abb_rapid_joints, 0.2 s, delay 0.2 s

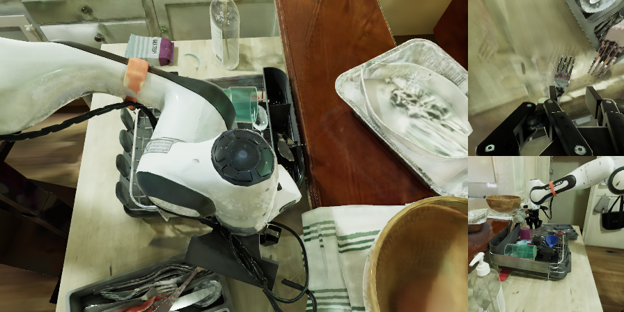R joints -7 63 5 -52 -5 116 -87, 794 -58 90, 2 0 -100, -100 9 -2, 37. Camera 816 -223 752, -10 45 -89, 97 22 0
MoveAbsJ [-6.6,62.9,4.7,-51.6,-4.8,115.5,-87.4], vmax, fine, tool0;
g_MoveTo 36.6;

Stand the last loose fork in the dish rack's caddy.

MoveAbsJ [-6.2,65.8,4.1,-49.1,-5.0,116.3,-85.4], vmax, fine, tool0;
g_MoveTo 36.9;
